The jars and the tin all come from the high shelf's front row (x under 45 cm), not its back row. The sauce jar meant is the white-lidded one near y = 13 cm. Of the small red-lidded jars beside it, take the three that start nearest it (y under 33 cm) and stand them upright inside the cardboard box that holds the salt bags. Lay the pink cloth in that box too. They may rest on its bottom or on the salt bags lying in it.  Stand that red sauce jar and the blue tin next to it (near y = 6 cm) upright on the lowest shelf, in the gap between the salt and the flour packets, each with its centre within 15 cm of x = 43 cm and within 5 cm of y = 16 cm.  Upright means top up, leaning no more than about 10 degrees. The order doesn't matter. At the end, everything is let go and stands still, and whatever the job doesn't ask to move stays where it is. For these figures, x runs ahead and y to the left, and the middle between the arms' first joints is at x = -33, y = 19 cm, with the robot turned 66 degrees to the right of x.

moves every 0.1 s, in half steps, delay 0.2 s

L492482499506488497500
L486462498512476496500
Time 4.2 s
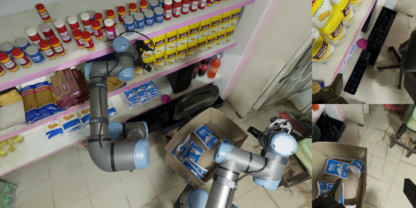C560 R625717328531587539576502435087 L481722443529589535579498439087

L469426496523452491500
L461406495529440488500
L451386493538428486500
L448384491541428488500
L444378488546428494500
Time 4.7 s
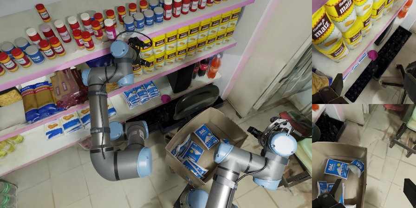C560 R625717328531587539576502435087 L476709442521581555593500464087

L439378484544428498500
L437374481547430503500
L435374481548430507500
L437384481544438512500
L443390482540444514500
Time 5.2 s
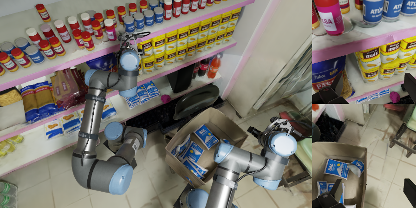C560 R625717328531587539576502435087 L462682439483556581598501521087

L455418484528458514500
L468438488522470511500
L483472494509486507500
L494488499505494503500
hold
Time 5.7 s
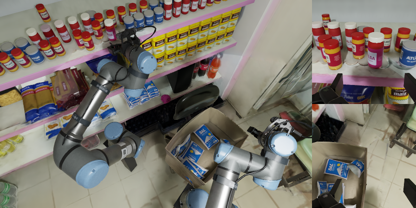C560 R625717328531587539576502435087 L451662435449532580584500554087

hold
hold
hold
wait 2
L491510521502508500483
L480518541504514501483
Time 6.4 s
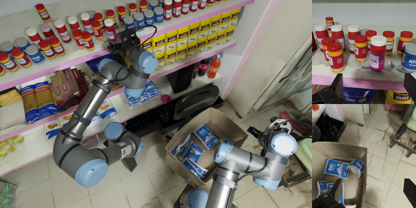C560 R625717328531587539576502435087 L451661435448531579583500555087

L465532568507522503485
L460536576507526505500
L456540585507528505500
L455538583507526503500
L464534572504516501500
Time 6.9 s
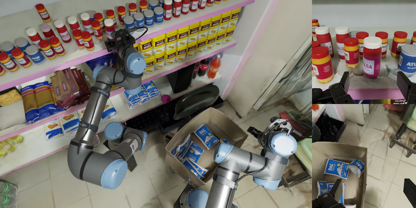C560 R625717328531587539576502435087 L445667447459527587590500543071

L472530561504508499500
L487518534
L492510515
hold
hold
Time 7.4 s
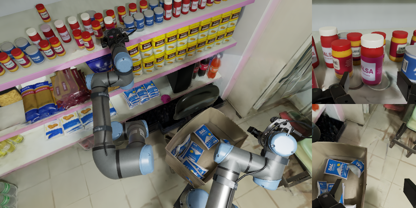C560 R625717328531587539576502435087 L439673461468524592594499533071

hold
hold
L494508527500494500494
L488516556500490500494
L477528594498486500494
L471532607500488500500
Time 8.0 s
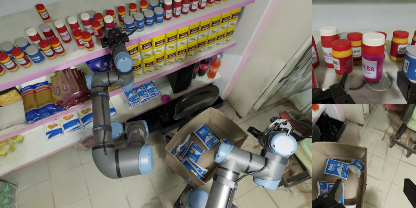C560 R625717328531587539576502435087 L438674463466524591594500535068

L471532595500492500500
L476528572
L482516541
L486512532
L492504515500498500460
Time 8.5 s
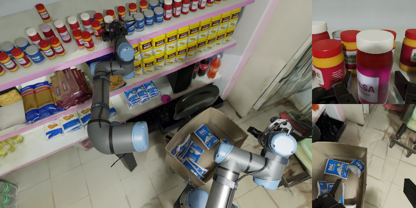C560 R625717328531587539576502435087 L433681482460524588591500541065

L495502509500498500460
L500498500500498500460
L500498502500500500460
L500498502500500500460
L500498502500500500460
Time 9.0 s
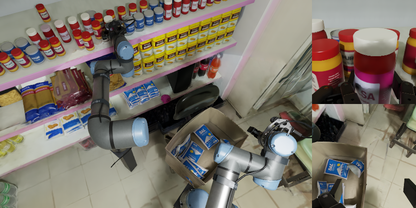C560 R625717328531587539576502435087 L431682485459524588591500542052

hold
hold
hold
hold
L508490487
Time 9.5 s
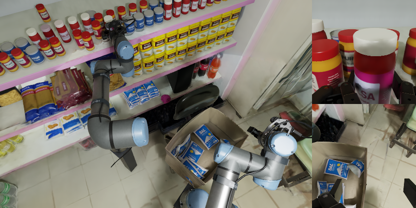C560 R625717328531587539576502435087 L431682485459525588591500542052

L516480473500502500490
L546474437500506500490
L568476412502510500490
L597486389502514500490
L605494386500516500490
L614522393498520500490
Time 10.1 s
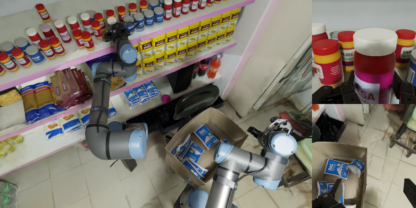C560 R625717328531587539576502435087 L440677474463524590592500538052

L615544399500520500490
L606580424500520500490
L596596438502520500490
L566592466500516500490
L548576479500512500490
